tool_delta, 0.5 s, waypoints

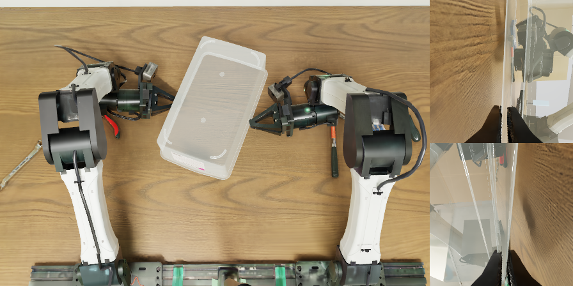R 101 827 336, -98 16 -12, 16 99 1, 6. L -96 836 396, 98 18 5, 19 -98 -11, 6. Camera 898, 0 95 32, 100 0 0

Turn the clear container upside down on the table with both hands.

R507514503498498508494 L500490502498500492494
